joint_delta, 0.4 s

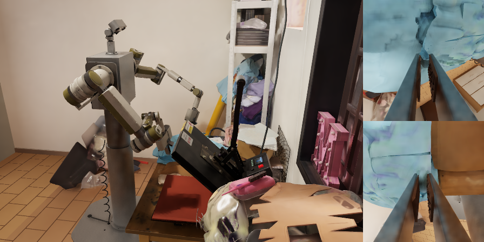R joints -54 94 -88 -153 -73 -68, 277 124 96, 15 33 -93, -30 -88 -36, 9. L joints 28 30 -86 -101 75 4, 368 465 106, -30 -28 -91, -35 -86 37, 9. Camera 532 -1494 905, -10 93 -34, 99 10 0

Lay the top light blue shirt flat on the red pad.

R528500477524481518491 L473488476490526482491
